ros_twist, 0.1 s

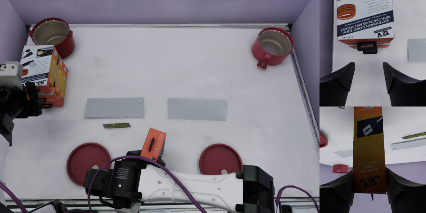R 161 42 140, 38 -14 -91, 35 94 0, 50. L 347 410 152, 79 1 -61, 0 -100 -2, 58. Camera -2 28 854, 42 -3 -91, -3 -100 2

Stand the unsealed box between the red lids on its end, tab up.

right_twist: {linear: {x: -0.002, y: -0.005, z: -0.018}, angular: {x: 0.00, y: 0.02, z: -0.03}}
right_gripper: {position: 0.043}
left_twist: {linear: {x: 0.000, y: 0.000, z: 0.000}, angular: {x: 0.00, y: 0.00, z: 0.00}}
left_gripper: {position: 0.058}
